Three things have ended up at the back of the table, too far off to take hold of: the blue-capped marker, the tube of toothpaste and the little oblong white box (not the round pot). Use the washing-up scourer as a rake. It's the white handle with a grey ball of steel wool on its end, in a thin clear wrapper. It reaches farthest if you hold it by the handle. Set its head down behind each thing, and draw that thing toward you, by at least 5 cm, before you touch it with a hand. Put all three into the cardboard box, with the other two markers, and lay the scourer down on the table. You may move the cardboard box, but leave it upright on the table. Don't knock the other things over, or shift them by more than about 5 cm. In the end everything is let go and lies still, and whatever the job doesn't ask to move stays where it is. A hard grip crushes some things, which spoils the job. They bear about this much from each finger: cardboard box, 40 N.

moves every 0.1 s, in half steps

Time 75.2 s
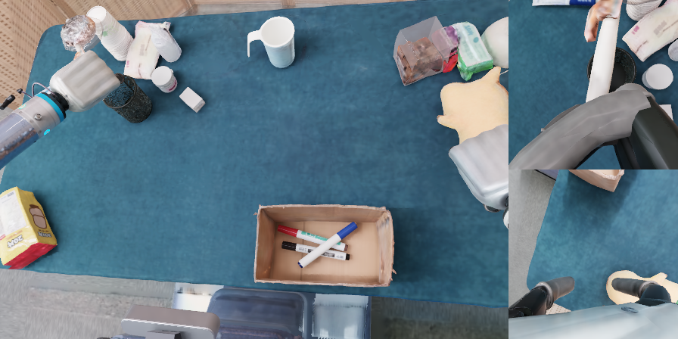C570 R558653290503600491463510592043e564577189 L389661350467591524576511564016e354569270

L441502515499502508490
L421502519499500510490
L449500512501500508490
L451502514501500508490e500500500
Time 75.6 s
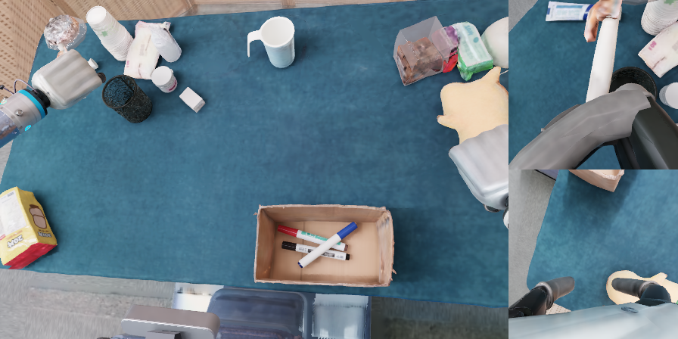C570 R558653290503600491463510592043e564577189 L378662353463590523575515564016e351570267

L443508517497500508490e502502504
L425510520497500512490
L455506512499502508490
L455510512499502510490
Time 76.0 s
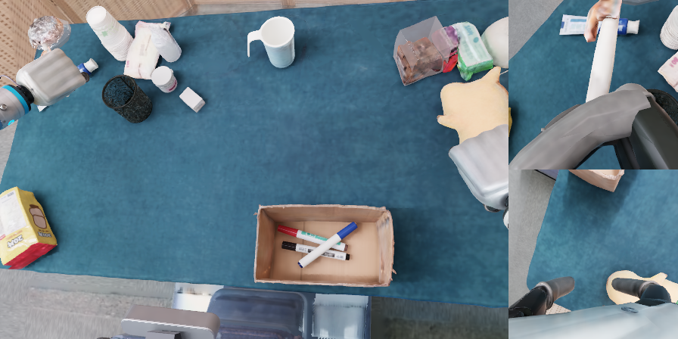C570 R558653290503600491463510592043e564577189 L366664356458588520574521564016e352571268

L447518515495502508490
L429522518493500513490
L457510514497502510490
L465516513495502508490
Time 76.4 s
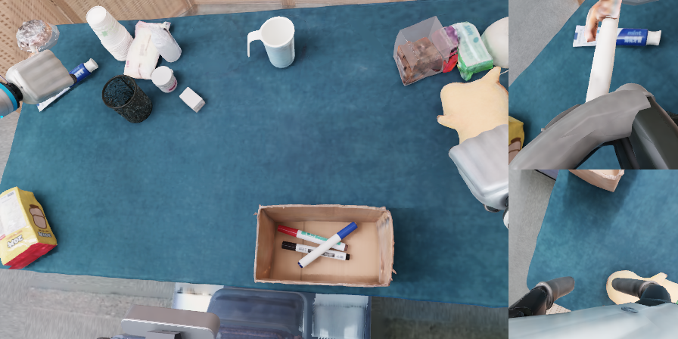C570 R558653290503600491463510592043e564577189 L356668358453587516572528563016e354574271

L457530516491500509490
L443534517491502515490
L463522511495502510490
L481524508495502506490
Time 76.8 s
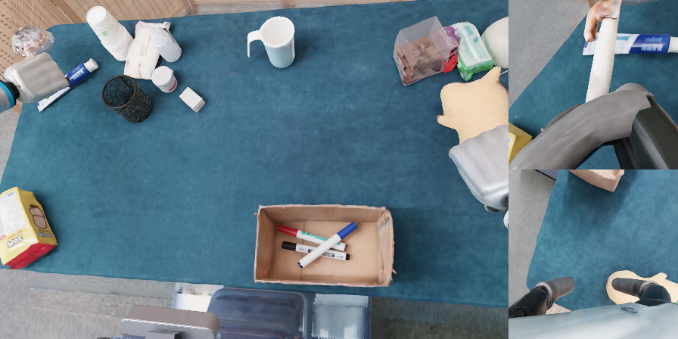C570 R558653290503600491463510592043e564577189 L347674361447584511570536562016e357580276

L488528505492500505490
L490528505493502507490
L492522505495500506490
L494518504494500504490
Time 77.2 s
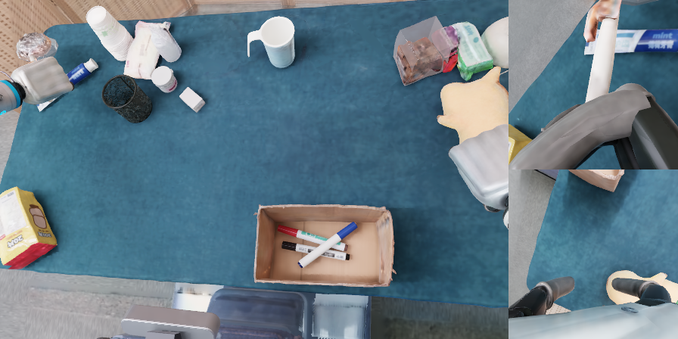C570 R558653290503600491463510592043e564577189 L345679361444583507568541560016e360586278

L494514503
L494512504496502504490
L496514500
L496512502496502504490
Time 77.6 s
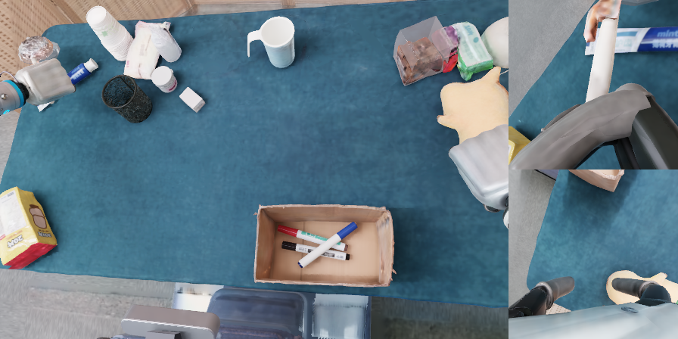C570 R558653290503600491463510592043e564577189 L343682362442582505568544559016e362589279

L496512502
L498506502
hold
hold
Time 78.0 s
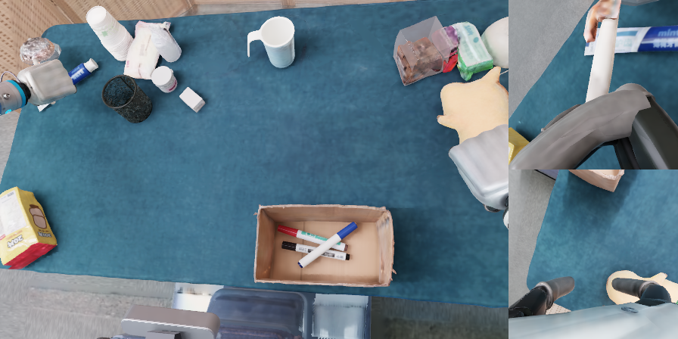C570 R558653290503600491463510592043e564577189 L343683362442581504567545558016e362592280

hold
L502522500498500502490
L504544500498502504490
L504558498
L500558498
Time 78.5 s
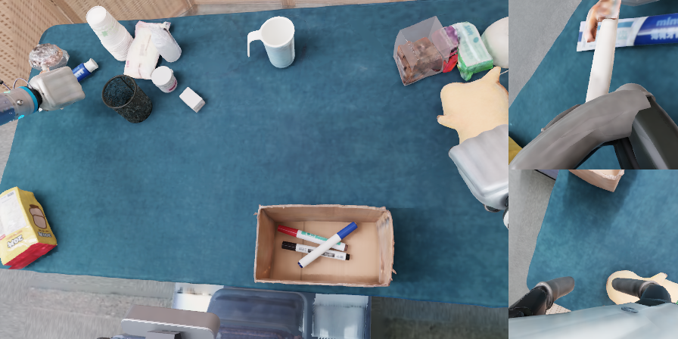C570 R558653290503600491463510592043e564577189 L344691362440580504567547558016e364599280

L502544496
L505530490
L507518485
L510516479
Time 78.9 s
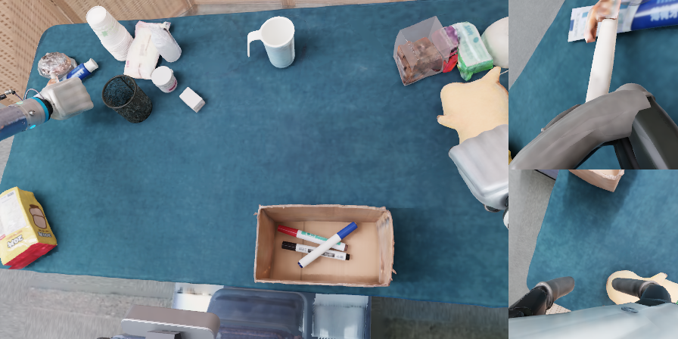C570 R558653290503600491463510592043e564577189 L345698359439579505567548556016e363603278

L514506471
L519500464
L524498454500496496490
L524500448
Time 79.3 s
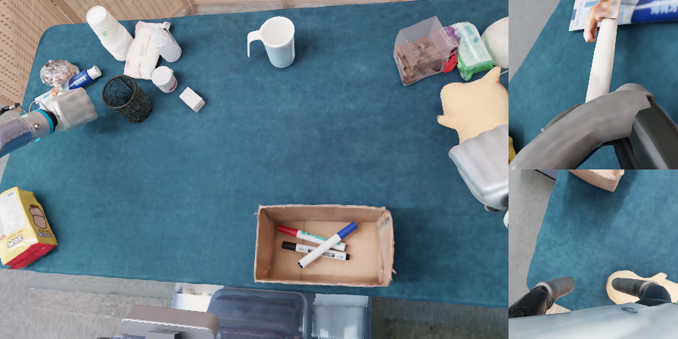C570 R558653290503600491463510592043e564577189 L348698352439579506567548556016e358595276

L523502444498494496490
L525502444498494496490
L525502444498496496490
L525502444498496496490
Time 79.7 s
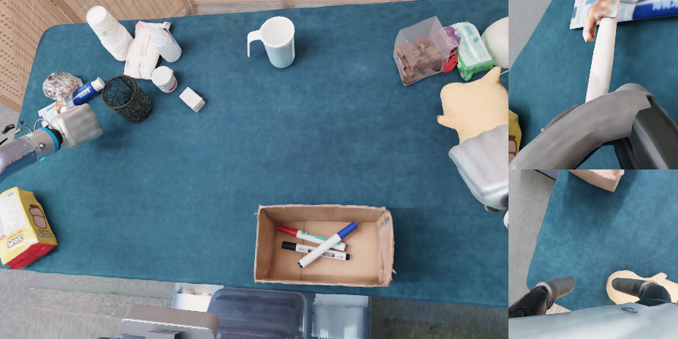C570 R558653290503600491463510592043e564577189 L353698341438578507567548556016e349591270

L525500444498494496490
L527502439497494492490
L525504442497492490490
L520504450498496496490
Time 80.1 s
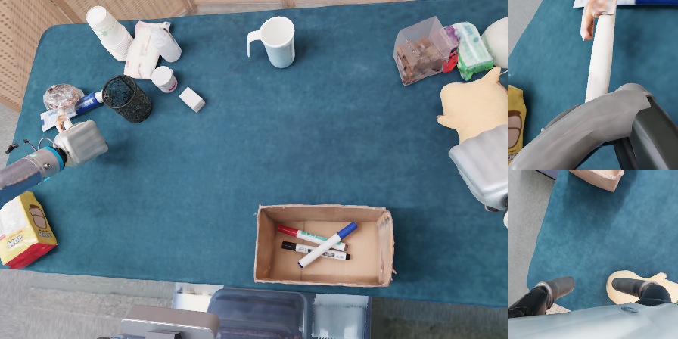C570 R558653290503600491463510592043e564577189 L357698331440579505567547557016e344589264

L514490471
L507478487
L500446504
L497424508
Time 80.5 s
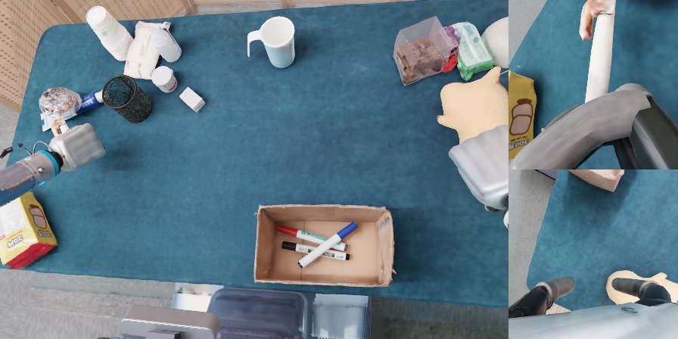C570 R558653290503600491463510592043e564577189 L358691328440580504567547557016e345583264

L499444506504494496490
L502478498505490494490
L512496473509484485490
L515496459512478481490
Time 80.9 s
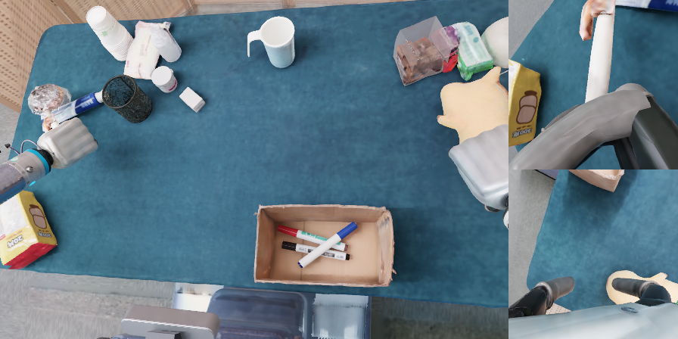C570 R558653290503600491463510592043e564577189 L360686325446584503565539565016e343578261

L517500440512476481490
L520502432512476479490
L518502448507482483490
L518504450507482485490
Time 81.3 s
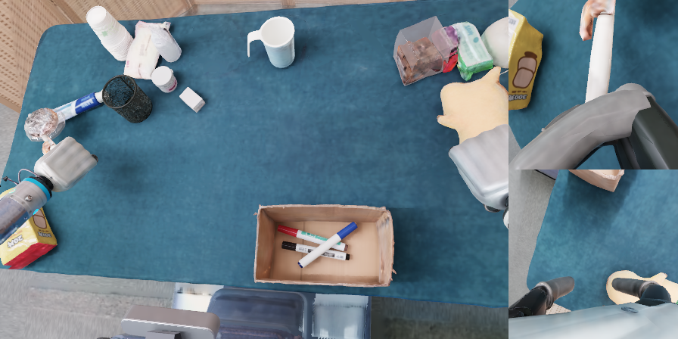C570 R558653290503600491463510592043e564577189 L363687314456590503559527577016e339583255

L521504442511480483490
L519508442507482483490
L518508448509480483490
L521510444512476479490
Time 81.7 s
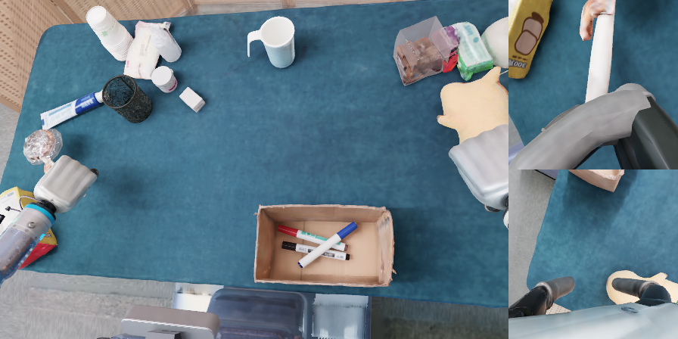C570 R558653290503600491463510592043e564577189 L367688303467594503550514586016e336592248

L519520446510478479490
L513520465508480481490
L507518483507486489490
L503520494506492496490
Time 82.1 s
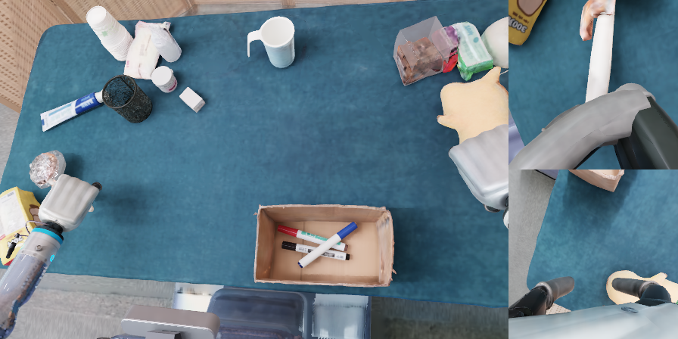C570 R558653290503600491463510592043e564577189 L370692296477597505540505591016e335604240

L504534498509496507490
L504550496511498517490
L508554495511498517490
L504544498511500517490
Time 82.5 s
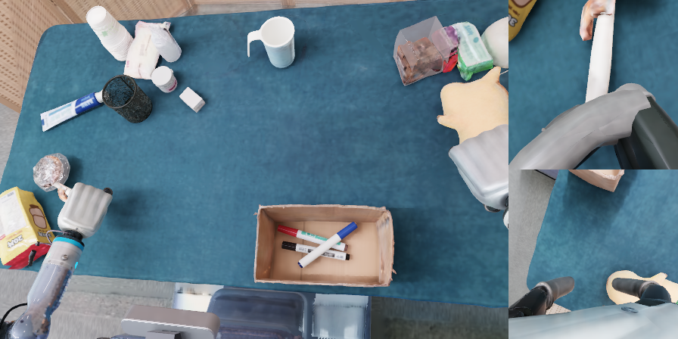C570 R558653290503600491463510592043e564577189 L370701296466593512539502592016e339618237

L502534500511500515490
L500526500509500511490
L500514500504500506490
L500512500504500506490
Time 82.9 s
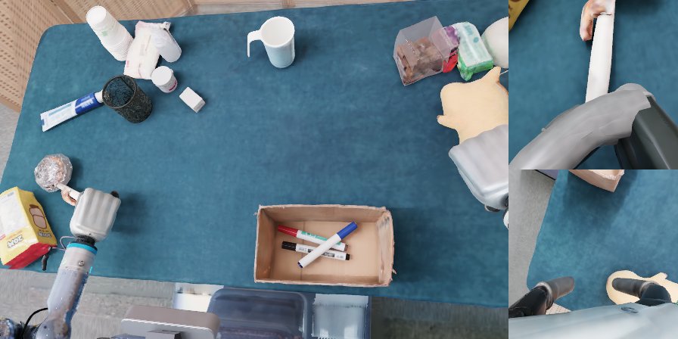C570 R558653290503600491463510592043e564577189 L370706296460590517539500592016e344626235

L500512502504500506490
L500514500503500506490
L498512500505500508490
L500514500504500506490
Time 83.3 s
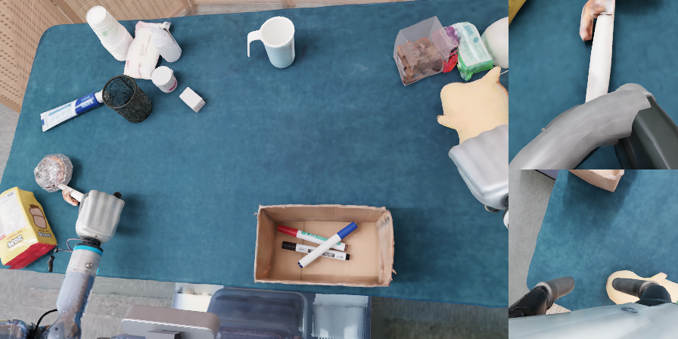C570 R558653290503600491463510592043e564577189 L370709296456588519539500592016e346630234

L500514500504500506490
L500508500
L500506498
L500506498
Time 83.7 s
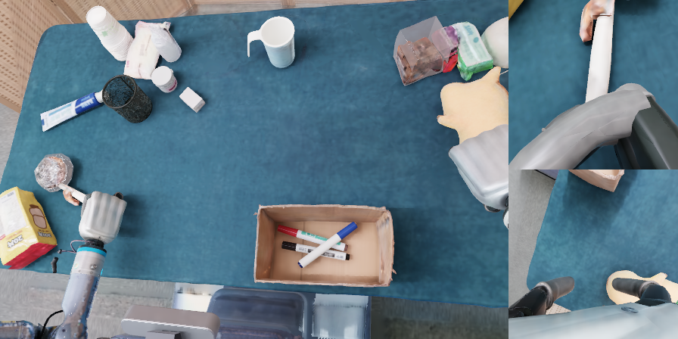C570 R558653290503600491463510592043e564577189 L370710296454586522539498592016e348632234

L500504498
L500504498
L500504498
L500504496
L500504496
L500504498
L500504498498498500518
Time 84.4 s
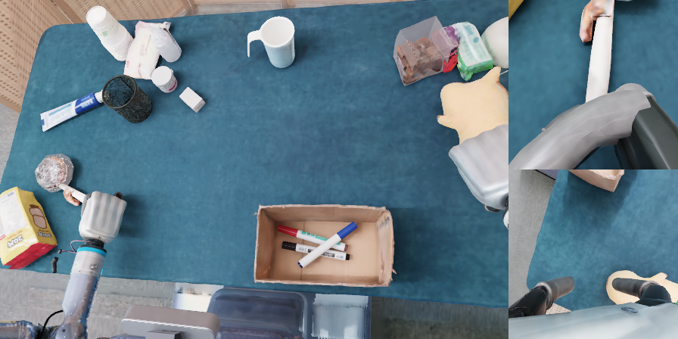C570 R558653290503600491463510592043e564577189 L370710296454586521539498592016e348632234

L500502498498498500518
L502502498498500500513
L502496500
L500474502500500500519
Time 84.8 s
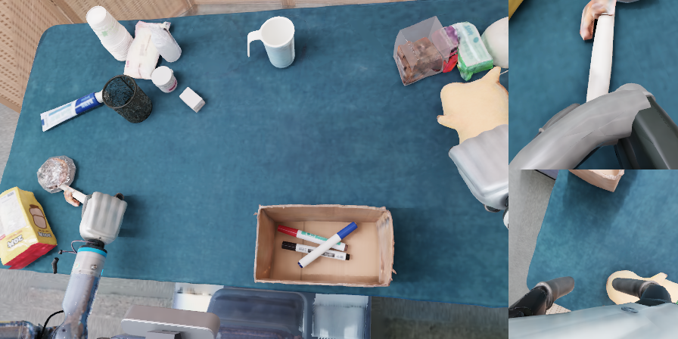C570 R558653290503600491463510592043e564577189 L370710295454586520539500592026e348631234

L500450502502500500519
L490448525503490488510
L480456546502480478500
L473468564502480480500
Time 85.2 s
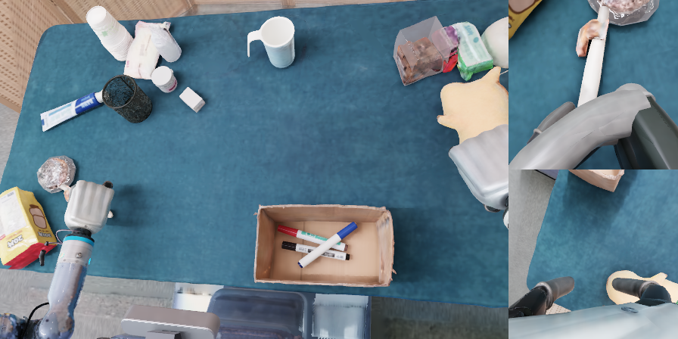C570 R558653290503600491463510592043e564577189 L368702301461591517531496595037e344626236

L476480568502482482500
L474484568503484484500
L474486570503486486505
L470488571503486488505
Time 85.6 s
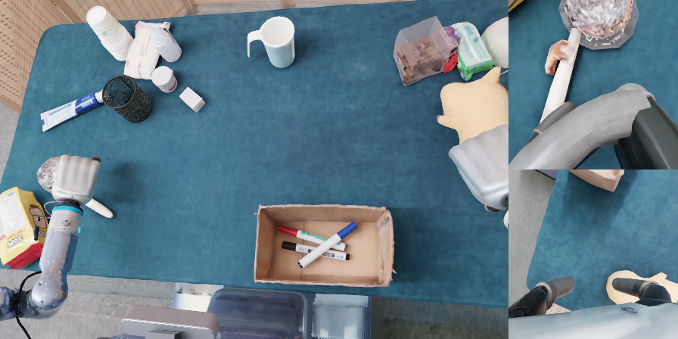C570 R558653290503600491463510592043e564577189 L363699314471595514519492598038e343622242

L472488571503486486500
L472490573501486486509
L472490573501486488509
L472490573503486488507
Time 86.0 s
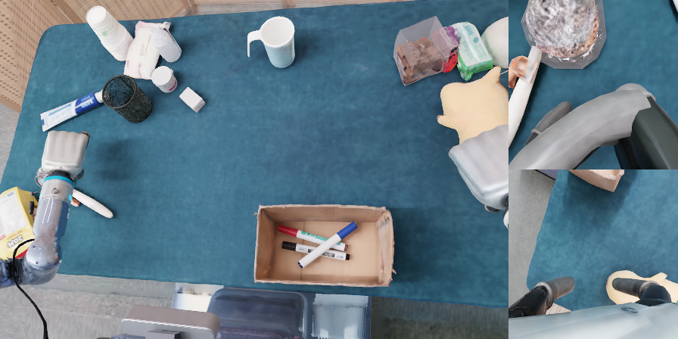C570 R558653290503600491463510592043e564577189 L357698328480597512508490599044e343618249

L472492571503486488510
L472492571501486486510
L472492571501486486506
L472492573503486488510
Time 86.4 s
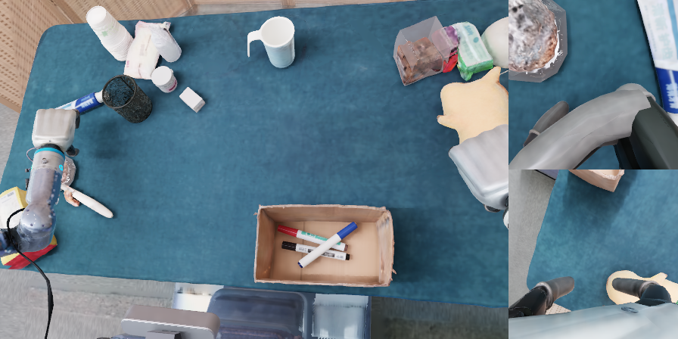C570 R558653290503600491463510592043e564577189 L352698342489599511496489599052e346617255

L474492572503484486509
L476494570501484486506
L479496564501486486506
L482498554501488486506
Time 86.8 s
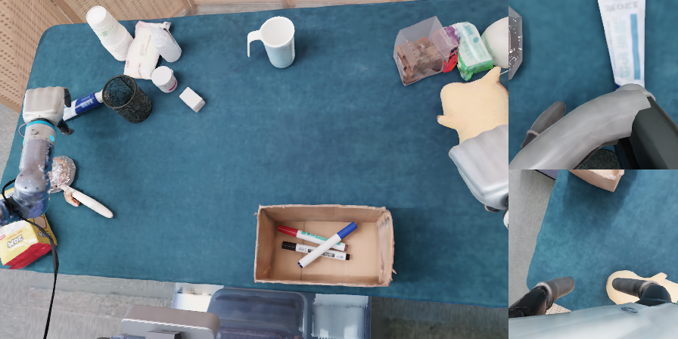C570 R558653290503600491463510592043e564577189 L346697355498599511484489598058e351616262

L488500543501490488505
L491498535501490492500
L494498529501492492500
L498498520501496494500
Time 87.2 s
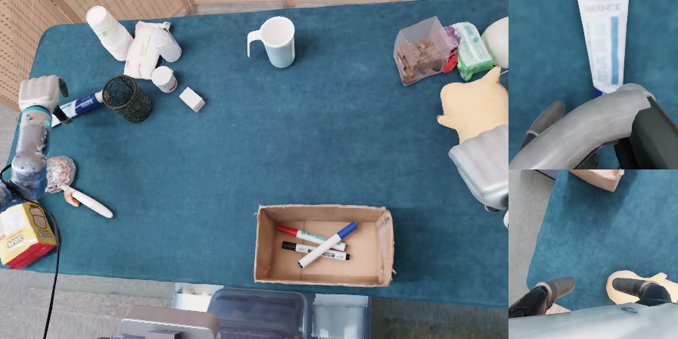C570 R558653290503600491463510592043e564577189 L344697362504599512478490597060e355617266

L495502514500494496500
L499506512499494494500
L499506514501494492500
L497506512501494494500
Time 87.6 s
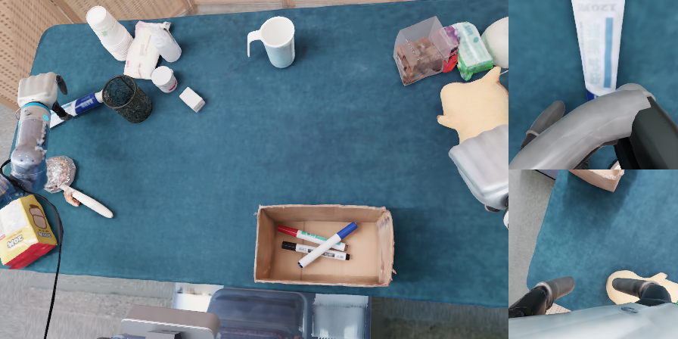C570 R558653290503600491463510592043e564577189 L343698364507599512473490596060e357618268

L499506512499494494500
L501506514499494494500
L501502510502496496500
L502502504
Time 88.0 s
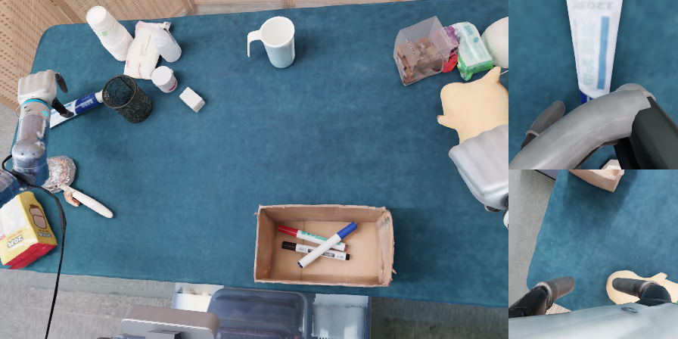C570 R558653290503600491463510592043e564577189 L342698366511599513469491595060e360619269

hold
hold
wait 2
L498514500
L496526500
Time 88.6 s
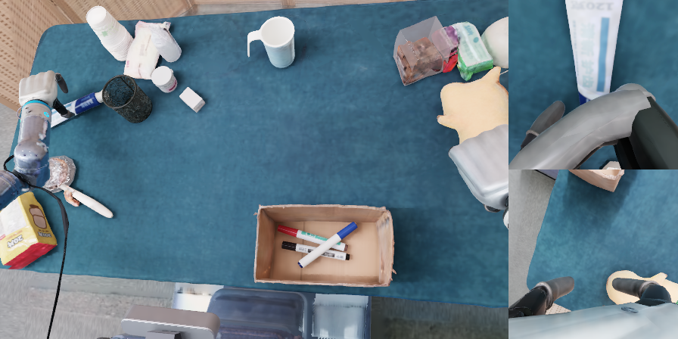C570 R558653290503600491463510592044e564577189 L342700366511599513469491595060e362620269

L498536500498502500496
L500536502
L498532500
L500528498
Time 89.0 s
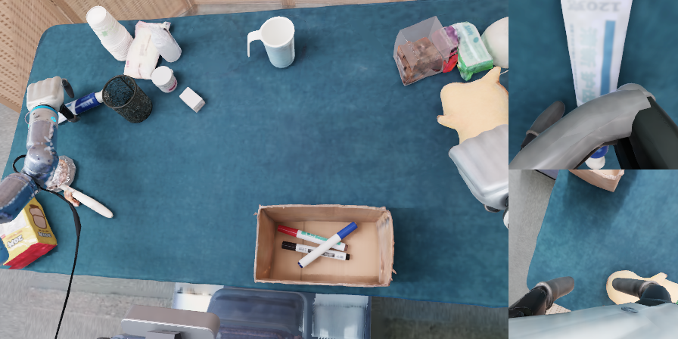C570 R558653290503600491463510592044e564577189 L342707366512598513469491595060e369625270

L500516498498502504460
L500506500498502504460
L502500502500500500465
L502500502500500502465
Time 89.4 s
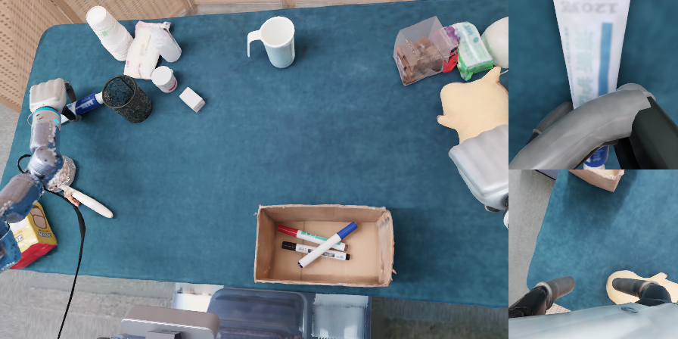C570 R558653290503600491463510592044e564577189 L341709366511599513469491595041e372627271

L502498502500500500465
L502484500
L502468500
L502440502504492496490
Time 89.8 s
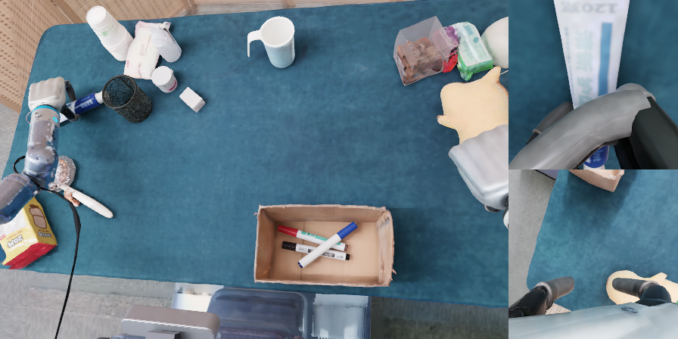C570 R558653290503600491463510592044e564577189 L342705366509599511471492595041e365623270

L502422500504488496490
L512410495501482492490
L517404490499478492490
L525404488499472492490
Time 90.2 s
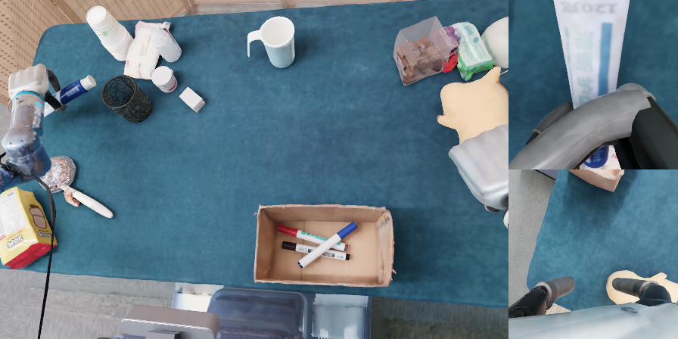C570 R558653290503600491463510592044e564577189 L345688364512599512458494591041e356612270

L529410485499468492490
L519446492500480496490
L504480500500494500490
hold
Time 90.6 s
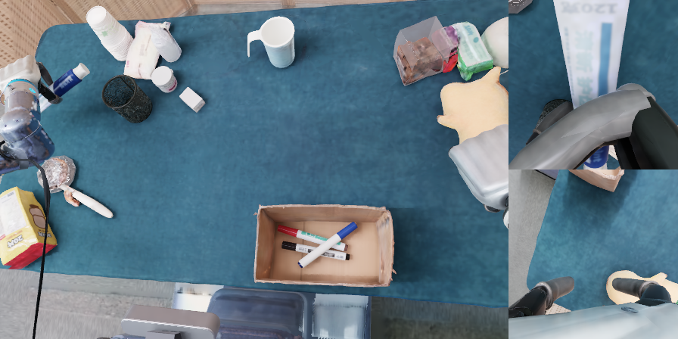C570 R558653290503600491463510592044e564577189 L349679363514598513449496586041e356606273

hold
hold
hold
hold
hold
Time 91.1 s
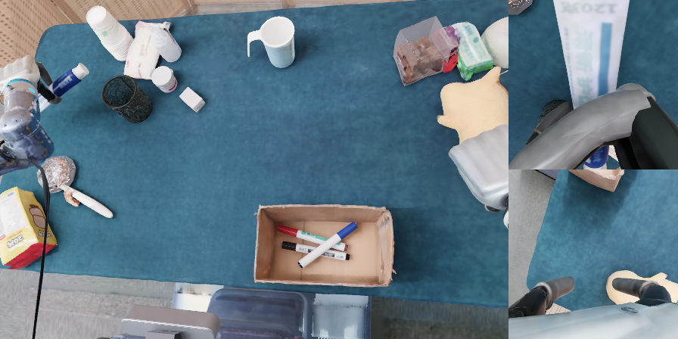C570 R558653290503600491463510592044e564577189 L348679363513598513448496586041e356606272

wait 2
L519498488502512502490
L536494479504524506490
L552494470505532508490
L557492465505536510490
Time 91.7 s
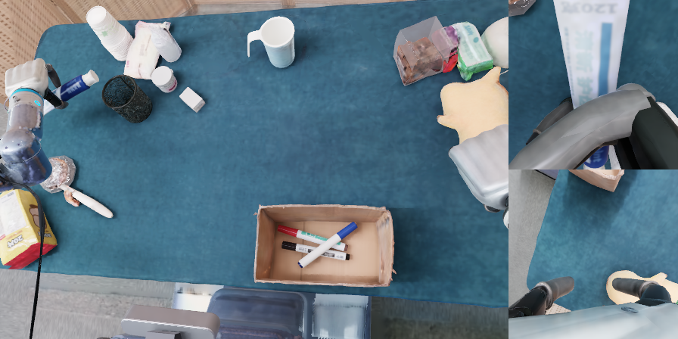C570 R558653290503600491463510592044e564577189 L356677358511598514465491593041e351605268

L559494463505538510490
L559492463505538508490
L561492463505538508490
L563492464505538510490
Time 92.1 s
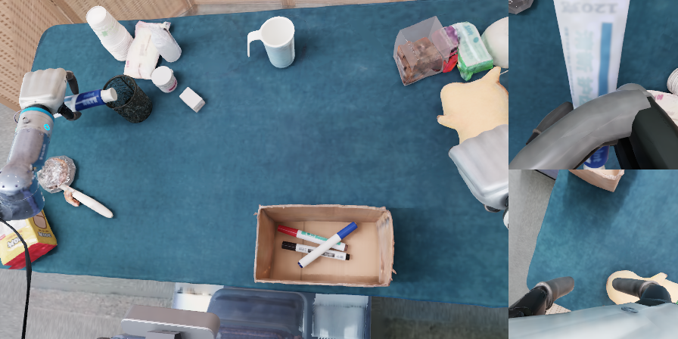C570 R558653290503600491463510592044e564577189 L368675351509599515491486599041e345604262

L563492463505538510490
L563490463507540507490
L561490463505540508490
L561492463505538508490
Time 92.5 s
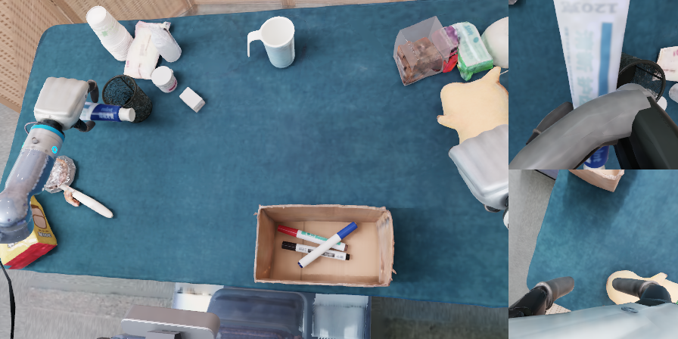C570 R558653290503600491463510592044e564577189 L380673344507598516520483596041e341602257

L565490462505538508490
L565490460505538510490
L565488462505538510490
L563488463505538508490
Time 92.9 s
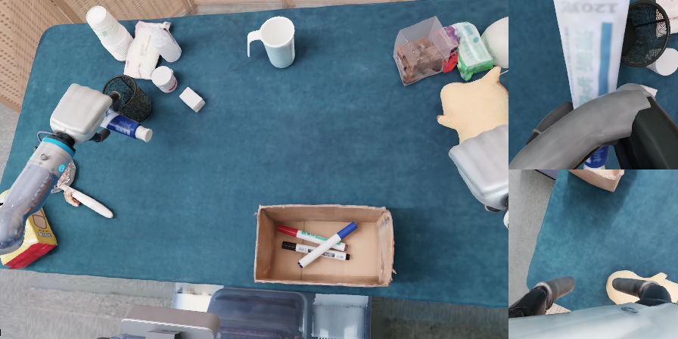C570 R558653290503600491463510592044e564577189 L393671337505598519546481587041e339600254

L538494477502524504490
L538494477503524506490
L552490470503530508490
L540494475502522504490
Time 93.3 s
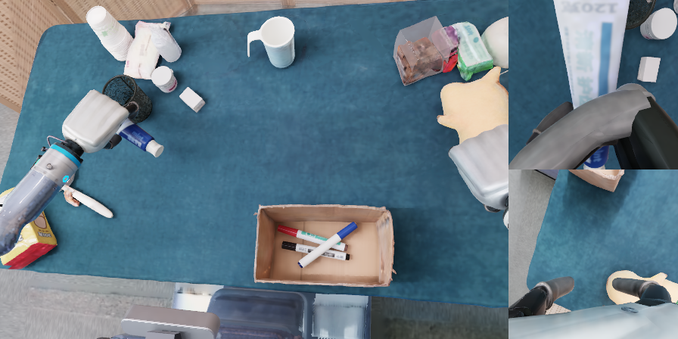C570 R558653290503600491463510592044e564577189 L402669332504598520562482576041e338597253

L540494475502524504490
L552490470505532508490
L540492477503524506490
L542492476503524506490
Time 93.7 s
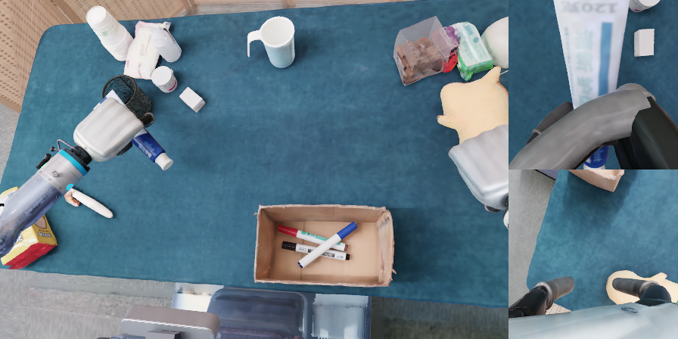C570 R558653290503600491463510592044e564577189 L410668327503598521575484564041e338595253

L554490469505530508490
L542492476503524506490
L540492475503524506490
L552488470505530508490
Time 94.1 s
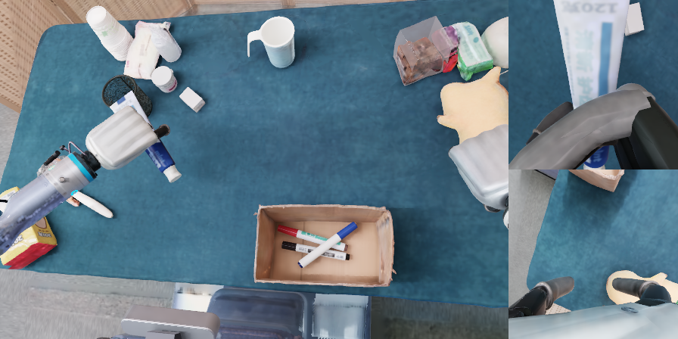C570 R558653290503600491463510592044e564577189 L419667321503597522587486548041e339593255

L544490476503524506490
L542492476503524506490
L552490470505532508490
L540490477504524506490
